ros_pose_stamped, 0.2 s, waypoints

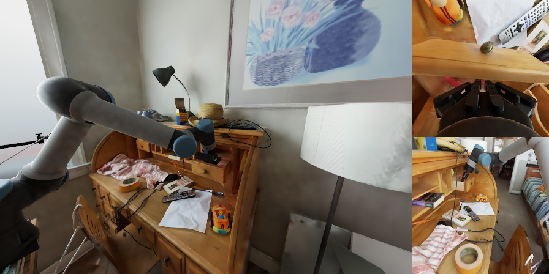R 667 -431 199, 43 11 -90, -15 99 4, 7. Camera 93 -732 509, 84 50 -21, 51 -86 0
pose: {position: {x: 0.6667, y: -0.4311, z: 0.1989}, orientation: {x: -0.071, y: 0.971, z: 0.038, w: 0.225}}
gripper: {position: 0.0066}

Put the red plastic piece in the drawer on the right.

pose: {position: {x: 0.6665, y: -0.4312, z: 0.1989}, orientation: {x: -0.071, y: 0.971, z: 0.038, w: 0.225}}
gripper: {position: 0.0205}
